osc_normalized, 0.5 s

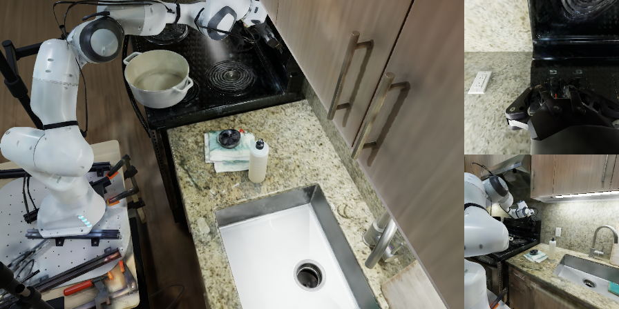R 800 335 277, 66 -1 -75, 2 100 0, 46. Camera 312 -738 1149, 17 57 -80, 96 -28 0

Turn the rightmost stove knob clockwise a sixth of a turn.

[-0.002, 0.001, 0.002, 0.000, 0.000, 0.003, 1.00]
